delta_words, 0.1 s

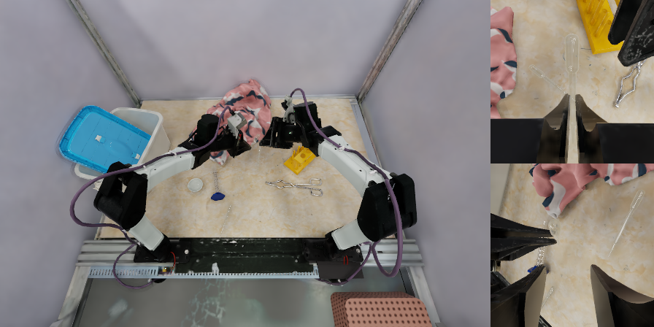R 59 676 460, -65 59 48, 75 61 27, 44. L -13 706 468, 84 38 39, 49 -18 -85, 5. Camera 859, -3 87 48, 100 3 0

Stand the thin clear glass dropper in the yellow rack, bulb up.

R left 24 away 7 tipnear 1 tipleft 4 open 1 L left 1 down 5 away 2 tipnear 1 tipleft 1 close 5
